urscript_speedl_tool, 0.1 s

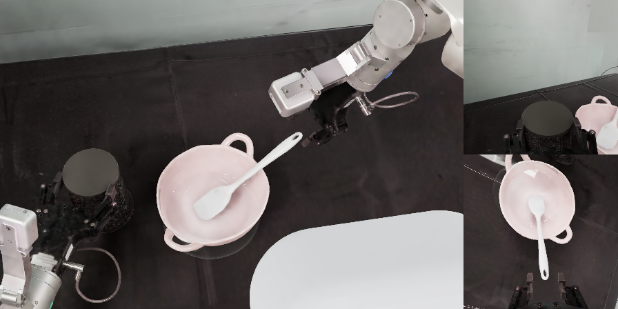R 105 908 654, -45 89 2, -50 -27 82, 36. L -206 921 555, 29 2 96, 95 -5 -29, 70. Camera 1055, 0 83 55, 100 0 0

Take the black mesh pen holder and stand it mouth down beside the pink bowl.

speedl(in_tool([-0.013, 0.003, 0.015, -0.06, -0.17, -0.19]), a=5) # right
rq_move(123) # right
speedl(in_tool([-0.004, -0.001, -0.019, 0.01, 0.02, 0.16]), a=5) # left
rq_move(52) # left
